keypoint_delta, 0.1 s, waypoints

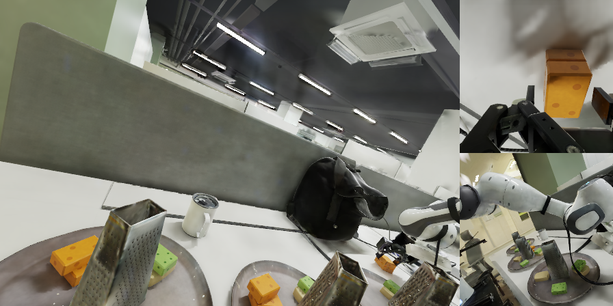R 861 308 715, 10 93 35, -97 0 25, 66. Camera 346, 6 16 99, 93 -36 0

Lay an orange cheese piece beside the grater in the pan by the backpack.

R500500497495500501503500497
